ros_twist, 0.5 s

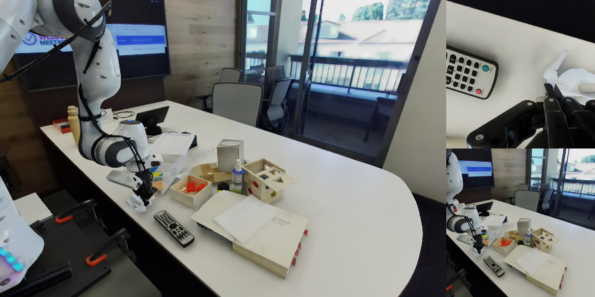R 413 117 45, 0 0 -100, -23 97 0, 2. Camera 38 -600 645, 69 58 -43, 64 -77 -1

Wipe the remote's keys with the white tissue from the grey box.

twist: {linear: {x: 0.001, y: -0.001, z: 0.000}, angular: {x: 0.00, y: 0.00, z: 0.00}}
gripper: {position: 0.000}
